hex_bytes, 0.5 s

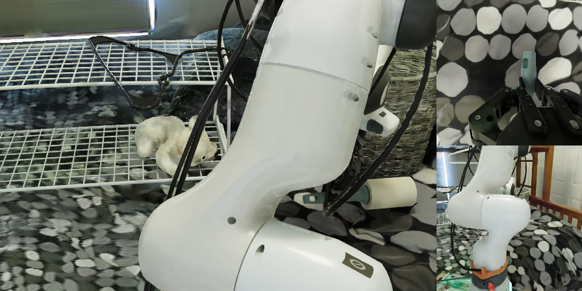R 229 693 1041, -15 99 -3, -19 0 98, 23. Camera 1081, 0 49 87, 100 0 0

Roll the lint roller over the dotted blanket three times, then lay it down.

7F063386B7FF8C3803FFF
